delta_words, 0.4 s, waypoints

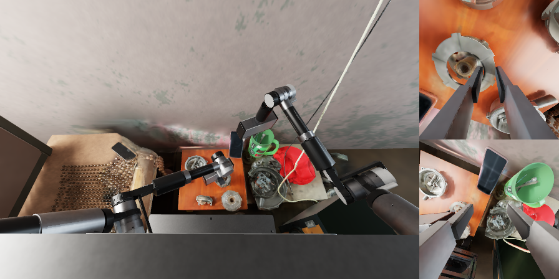R 183 726 455, -5 99 13, 92 0 39, 46. L 34 931 319, 3 100 2, -88 3 -48, 17. Base. Camera 978, -1 85 52, 100 1 0

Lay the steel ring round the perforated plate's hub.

R right 0 tipaway 0 open 1 L right 1 down 7 near 1 tipaway 0 close 17 B500500500
